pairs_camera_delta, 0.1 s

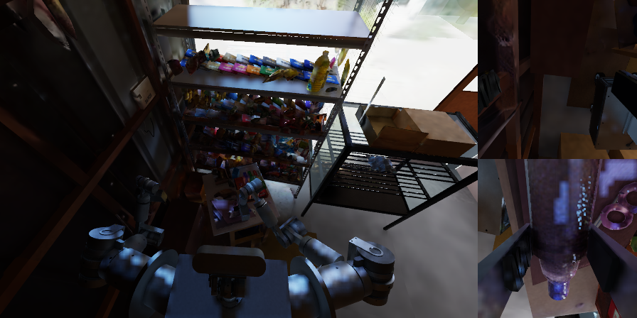R 20 347 1256, -2 56 83, -24 -80 54, 39. L -533 294 1260, -1 59 80, 100 6 -3, 96. Camera 1290, 0 -62 -79

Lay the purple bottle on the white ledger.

R: position x=+0 y=+6 z=+8 rotation rx=+0.0 ry=-0.3 rz=+0.3 grip=-39
